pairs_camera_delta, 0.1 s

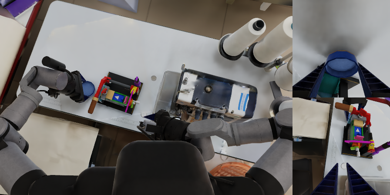R -5 92 1020, -68 -15 71, 20 -98 -2, 21. L -276 -37 1158, 21 13 97, -21 -96 17, 72. Camera 1159, 0 -18 -98

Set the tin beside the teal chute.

R: position x=+0 y=+0 z=+0 grip=+1 | L: position x=+2 y=+1 z=+1 rotation rx=-0.1 ry=+0.0 rz=+0.5 grip=-41
